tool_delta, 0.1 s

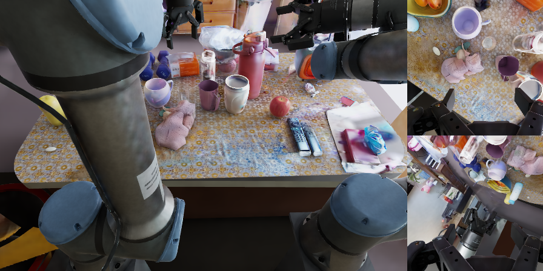R 179 278 647, -84 33 43, -24 47 -85, 82. L -67 357 713, 0 100 0, 75 0 66, 87. Camera 657, -1 73 68, 100 1 0

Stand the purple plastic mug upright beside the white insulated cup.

done
